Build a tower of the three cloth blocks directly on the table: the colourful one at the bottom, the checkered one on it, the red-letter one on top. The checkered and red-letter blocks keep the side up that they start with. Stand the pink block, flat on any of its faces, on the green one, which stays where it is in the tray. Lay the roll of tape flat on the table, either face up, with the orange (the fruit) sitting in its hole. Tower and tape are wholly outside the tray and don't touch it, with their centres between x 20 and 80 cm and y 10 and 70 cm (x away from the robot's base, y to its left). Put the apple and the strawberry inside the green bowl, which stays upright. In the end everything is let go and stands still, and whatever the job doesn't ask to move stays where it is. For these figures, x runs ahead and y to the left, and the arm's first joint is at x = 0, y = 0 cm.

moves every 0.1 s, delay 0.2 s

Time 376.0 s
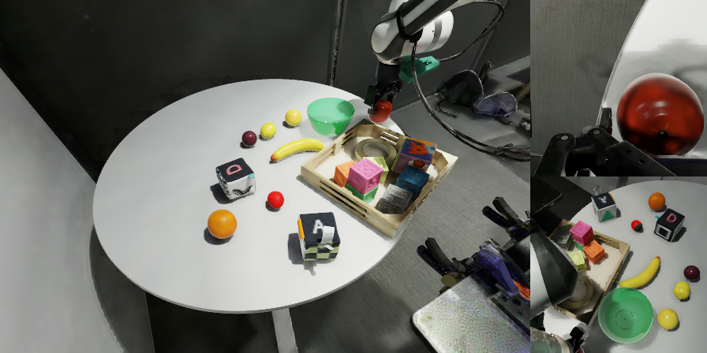C547 R587631441500600500416500445077e614506340

R500501500500500500460
R500501499500500500460
R500501500500500500460
R500501500500500500460
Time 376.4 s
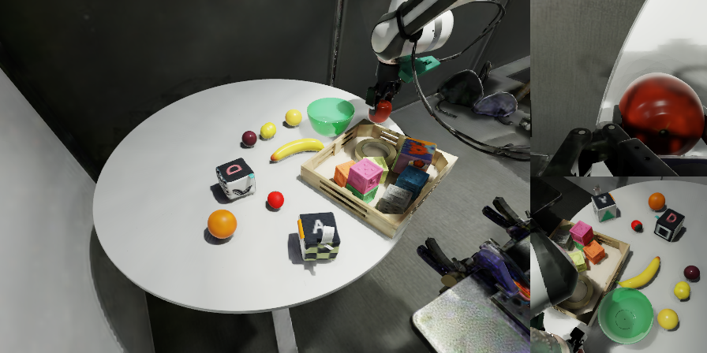C547 R587630441500600500416500445068e614506340

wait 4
R500491498
R499480496
R492460495
R484442494
R465433491
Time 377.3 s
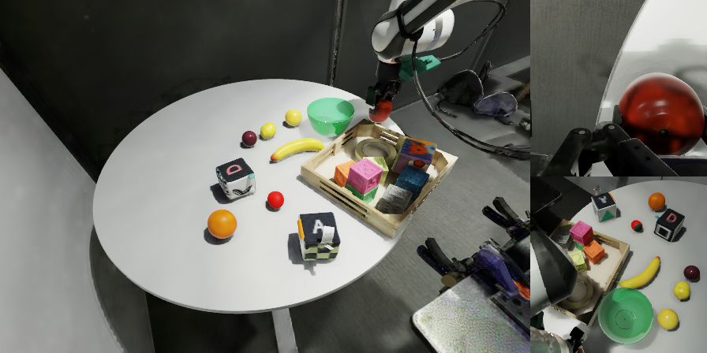C547 R586628441499600501416500445068e613504339

R449430487
R432443485499502498490
R422457485499502497490
R424474489500502497490
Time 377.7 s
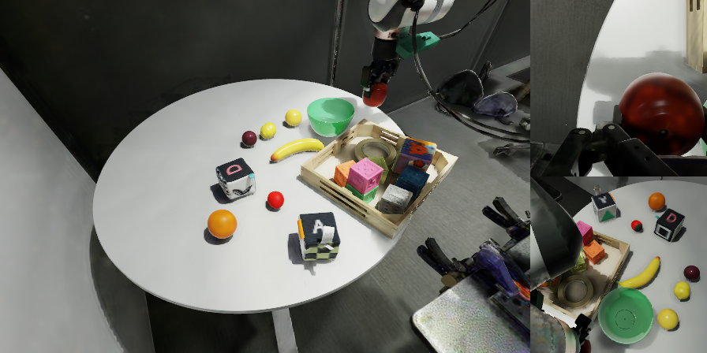C547 R573608438497600500417498444068e611497334

R430485494500503496490
R443497500501503496490
R453506505501503496490
R469515509501503496490
